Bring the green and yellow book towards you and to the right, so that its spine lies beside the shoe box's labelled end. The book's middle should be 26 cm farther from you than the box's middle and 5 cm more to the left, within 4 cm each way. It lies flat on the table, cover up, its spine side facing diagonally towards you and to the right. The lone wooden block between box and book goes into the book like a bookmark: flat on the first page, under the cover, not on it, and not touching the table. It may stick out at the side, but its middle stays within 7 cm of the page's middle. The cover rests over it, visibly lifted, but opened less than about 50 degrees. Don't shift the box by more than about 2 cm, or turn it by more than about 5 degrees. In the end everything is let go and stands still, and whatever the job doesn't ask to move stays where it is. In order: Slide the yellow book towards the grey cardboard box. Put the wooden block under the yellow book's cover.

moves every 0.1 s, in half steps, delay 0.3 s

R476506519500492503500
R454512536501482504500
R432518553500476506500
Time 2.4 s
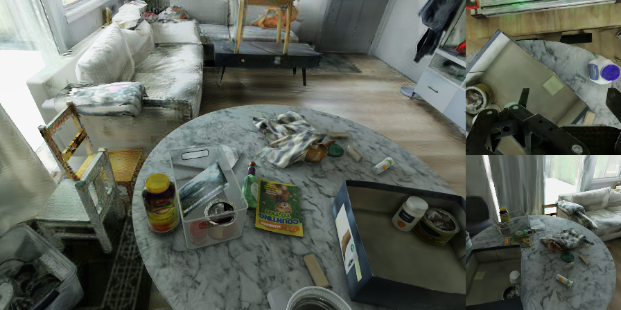C539 R607570302520597484416508446088e669481222

R422520563498472504500
R417520570498470504500
R417520573500468503500
R417520575500468503500
R417518575500468503500
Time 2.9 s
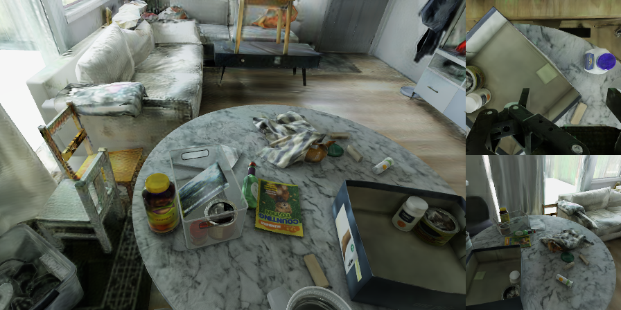C539 R601572306518597487421506439088e666479227

R417518575501468504500
R417518575503468503500
R419518574503466503500
R417518573503466503500
R416518574501468504500
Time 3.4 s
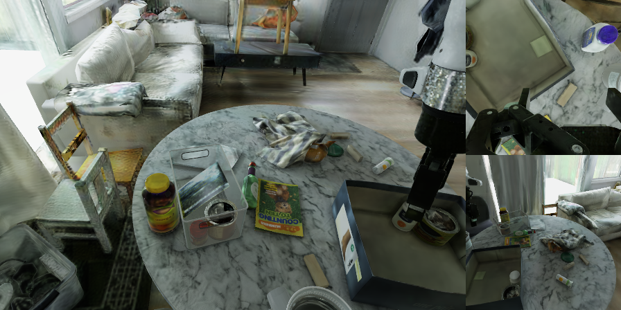C539 R585577319516598490434503425088e654476243

R417518575501468504500
R417518575501468504500
R416520577504468504500
R414520575504468504500
R414520575504466504500
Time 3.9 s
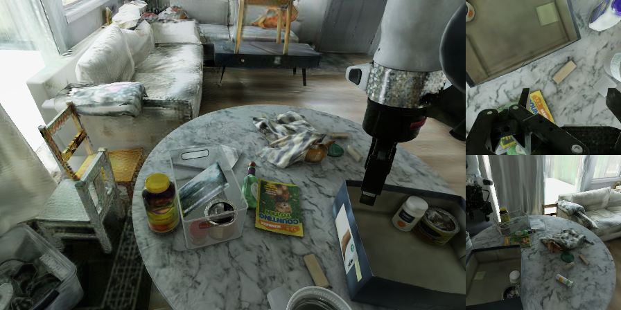C539 R571581330514599493449501414088e643477255

R416518574501466504500
R414518575503468506500
R419516574503470506500
R436512558503476503500
R444510551503478503500
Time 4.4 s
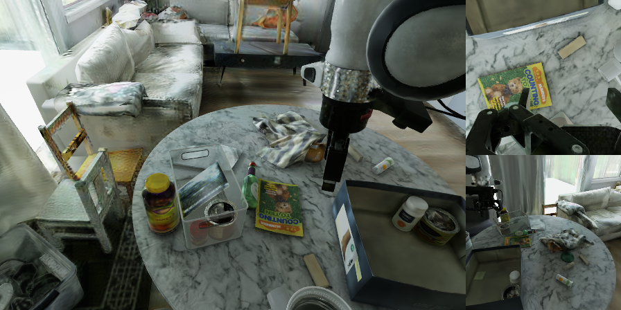C539 R556585342511599496466500406088e633481266

R451508544504480502500
R457504542504482502500
R461504538504484502500
R466502534503486503500
R472502528501488501500
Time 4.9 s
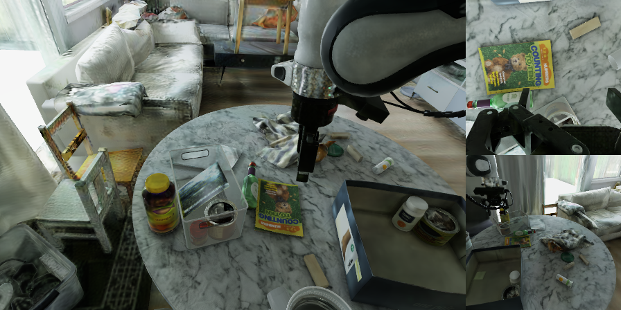C539 R546588350508600497478499402088e626485274

R475500526503490500500
R476500524503490500500
R478500523503490500500
R479500522503490500500
R486498518503492500500
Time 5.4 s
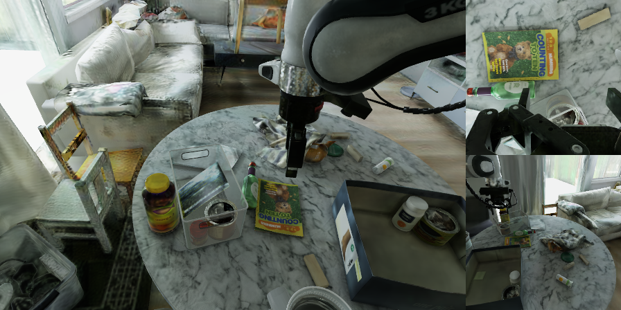C539 R541589354507600498484499401088e622488278

R491496514503494500500
R494494511
R495494510
R497494508
R497496508
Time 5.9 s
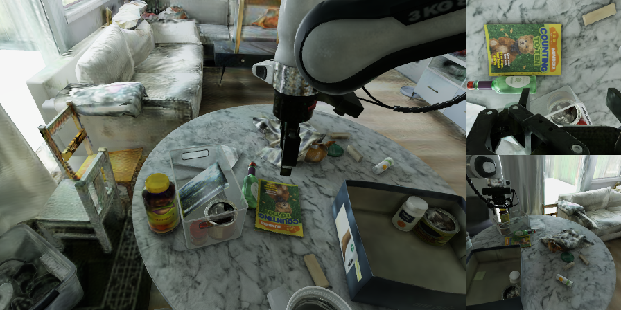C539 R539590356506600498487499401088e621490280

R498496507
R497498506
hold
hold
hold
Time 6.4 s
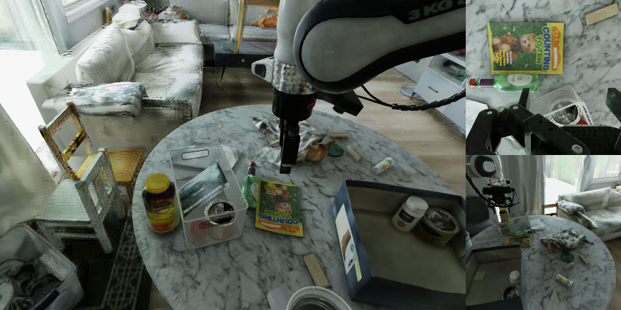C539 R538589357507600500488500401088e621490280

hold
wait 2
R495528494500498508493
R489558488501496516493
R484584482500496524494
R490580477499498523500
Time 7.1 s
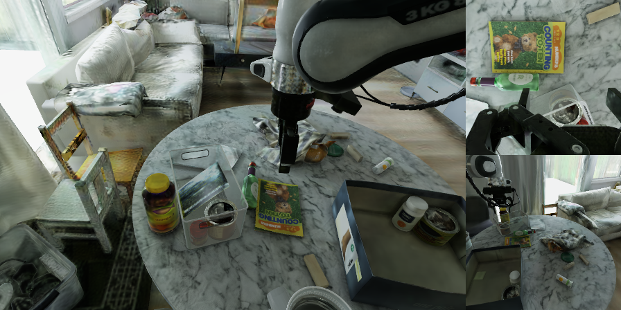C539 R538590357506600500489501401088e620490280

R493582474497498524492
R489580473497498527492
R486584472499498531493
R491568476499498525500
R494572476500498524492
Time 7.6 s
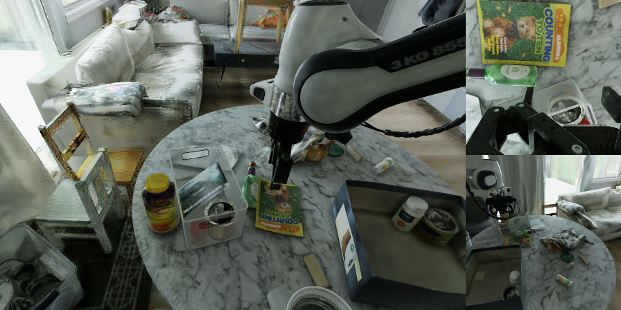C539 R534603356495600501492501400076e620491282

R491576476500498527492
R487584474500498530492
R494570478499500523500
R497566481500500521500
R495556486502500520500
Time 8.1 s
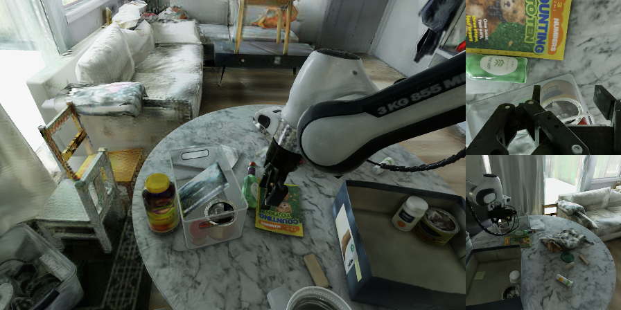C539 R530617353479598501496500400065e620494285

R495550486502500520500
R499546487501500518500
R505534490501502513500
R506526492501502510500
R506522492501502510500
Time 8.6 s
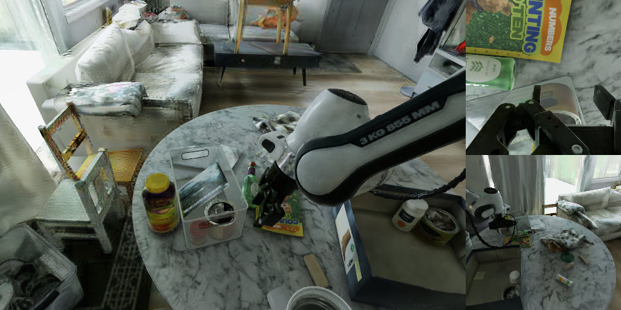C539 R527630350467594501498500400065e619498291

R505520490501502510500
R505520490500502508500
R508522490500502508500
R508522490500502508500
R509520492501502507500
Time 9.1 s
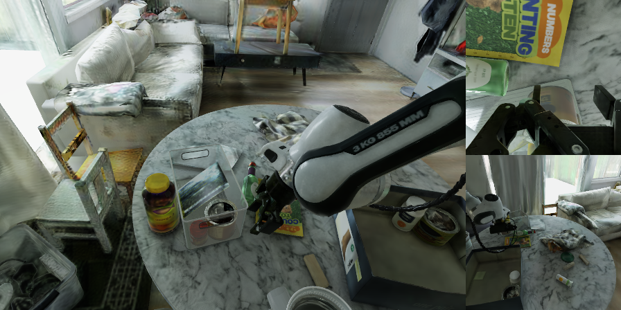C539 R526634349461592500499500400065e620501295

R512514495
R513510494
R513504494
R513502494
R514502495
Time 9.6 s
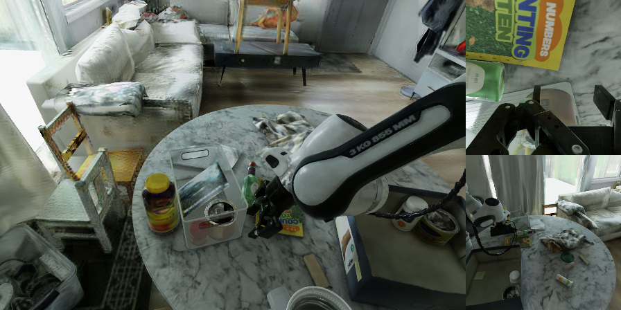C539 R525637349457590500501500400065e621504299

R514502495
R514502495
R512500495
R507498496
R504494499
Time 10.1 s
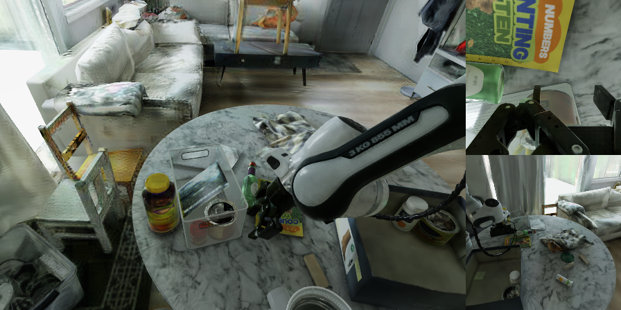C539 R525638348456590500500500400065e621504300

R503494500
R503492500
R501494499
hold
hold
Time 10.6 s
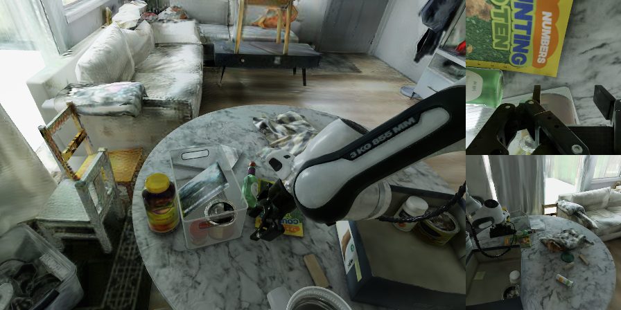C539 R526638348456590501499500400065e621504300

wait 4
R490526498
R480552496
R479556498
R476554503
R475542512
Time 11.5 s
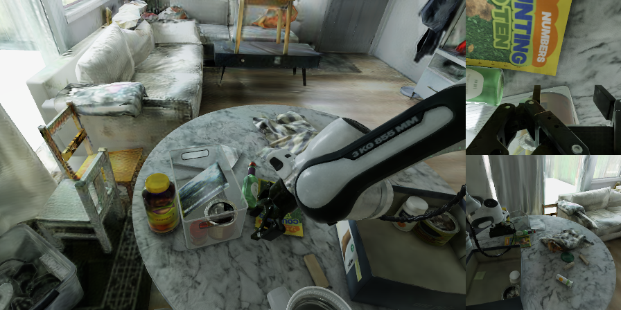C539 R526638347456590501499500400065e621504299

R479532516
R492526521503504500500
R503520524503506500500
R517518533503508497500
R529518538503512494500
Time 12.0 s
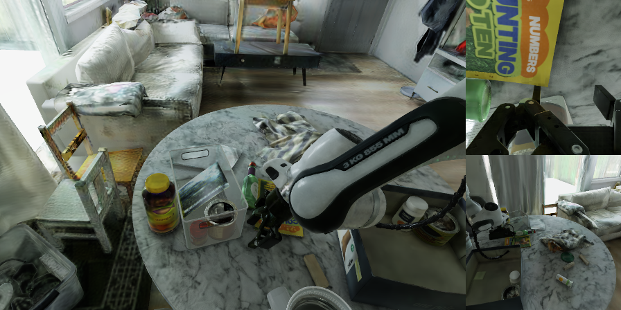C539 R525643345457590499499499400065e619507301

R537518547503514492500
R543516553501516489500
R540512556501518486500
R537510556498516483500
R533508557497514481500
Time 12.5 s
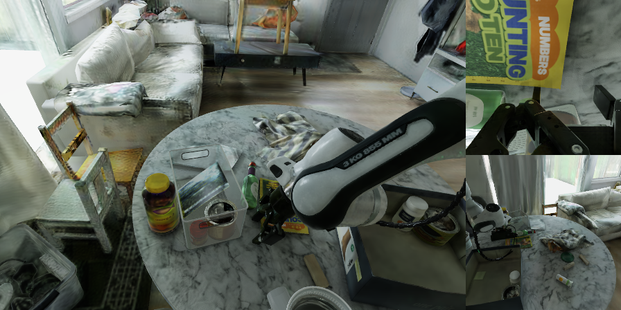C539 R529645350458591502495500400065e619507301

R528506558498512480500
R528506561498512480500
R530508562498510477500
R530510562498510477500
R531510564497508476500
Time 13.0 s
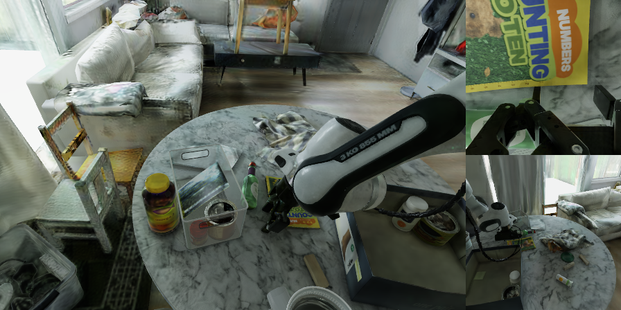C539 R536645359467594504487500401065e617506299

R530512559497506476500
R529516555498506477500
R523520549499506482500
R519524542499504482500
R515526535501502483500
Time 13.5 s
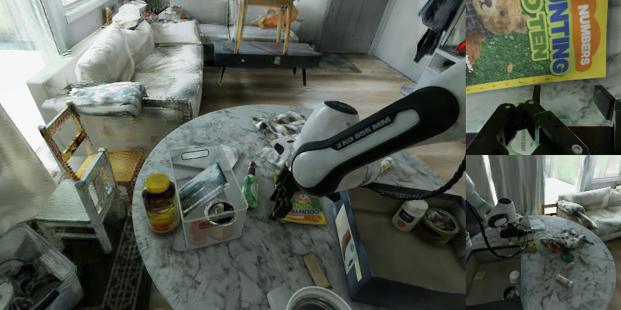C539 R543644368478598503483499401065e614507298

R514526533501502483500
R514524530501502486500
R510524526502502487500
R512522525502502487500
R512522525502502487500
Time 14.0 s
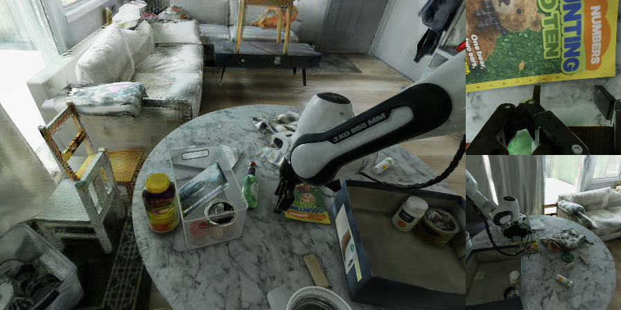C539 R547644373485599501482499402065e613508298

R512522525502502487500
R509520522501502489500
R506520519502502490500
R502520517502502490500
R502522517503502492500
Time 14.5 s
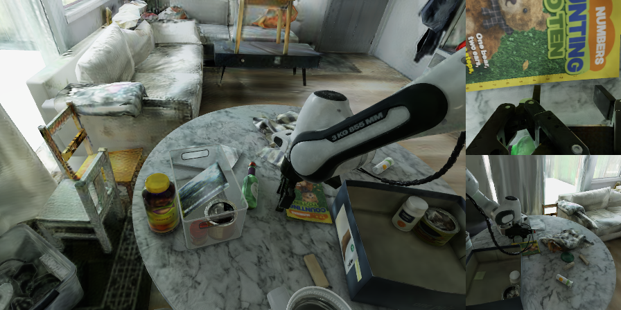C539 R549644375488599501481499402065e612509298

R501522516503502492500
R502520514503502492500
R501518513502502493500
R500514508
R497506506
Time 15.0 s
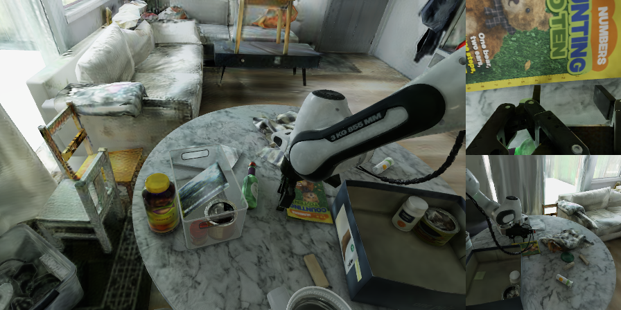C539 R549645376490599501481499402065e612510299

hold
hold
hold
hold
R500498497
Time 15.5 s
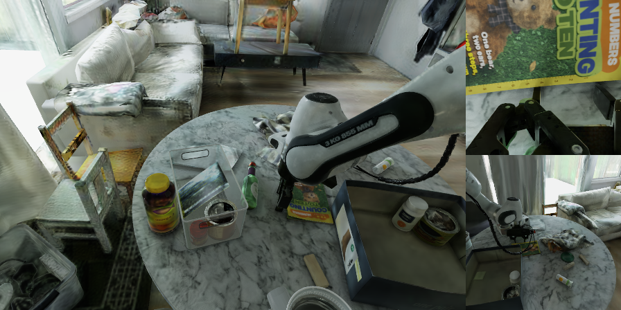C539 R549647378493600502480500402065e610512299

R500498497
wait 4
R490484498
R480470499
R483430494497512497500
R491394487495524494500
R510398466492538491500
R528418448491546490500
R540450425489550488500
R550474409488552487500
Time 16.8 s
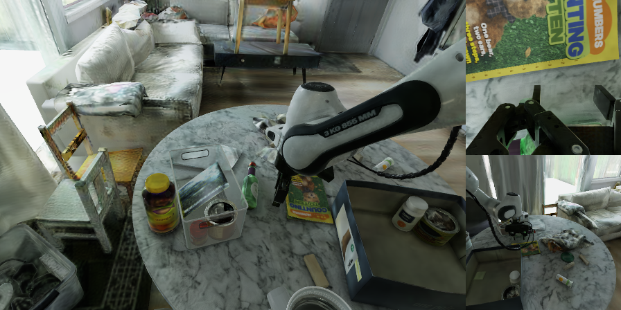C539 R546639377494600500473499404065e610510297

R545488407488554487493
R541490411489554488493
R535490417489554488492
R534490418488554490500
R531490418488556490495
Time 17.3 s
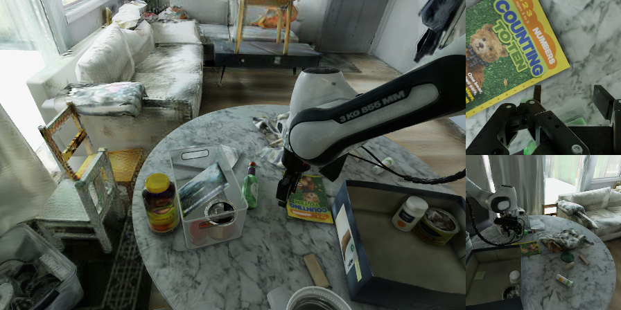C539 R551631365502600494444496417061e612501289

R527490416488556492500
R524494419488554492500
R522498420488554492500
R522504426489546494500
R519508434490538495500
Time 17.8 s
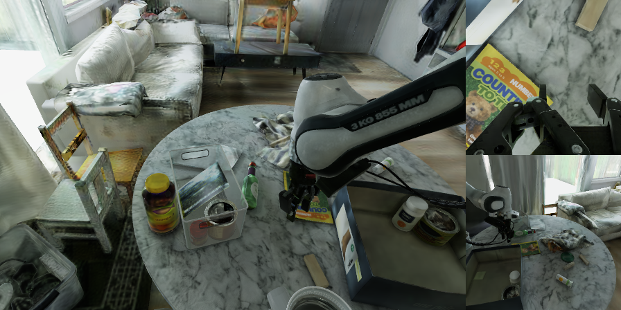C539 R556631352507599486419498441053e612498285

R515508443493530498500
R510504458494520500500
R509502465496518501500
R506502471497516503500
R505502473497516503500
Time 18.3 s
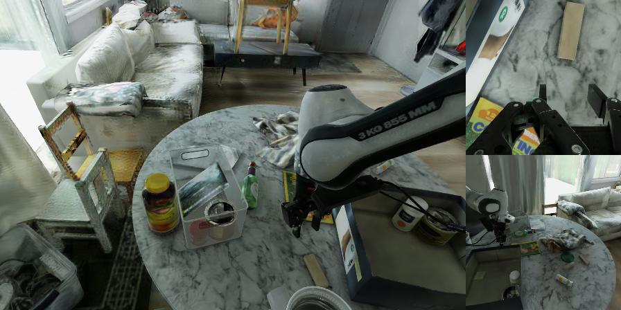C539 R559633342509597479407500463053e613496282

R505502473497514503500
R504504475497514503500
R504504475499514501500
R501502477500512503500
R499500484500510503500
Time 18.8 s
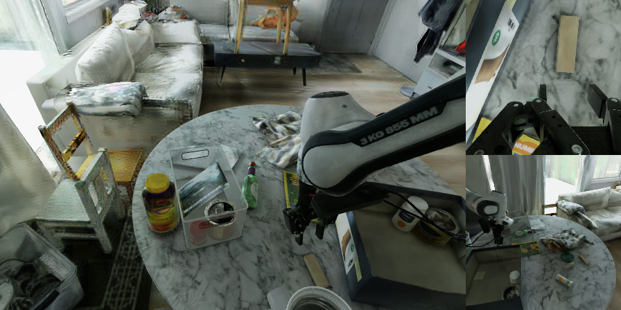C539 R561635338509597476405502470053e613495282

R498496489500508506500
R498496491501506507500
R499496493501504507500
R499496493501504507500
R500494494
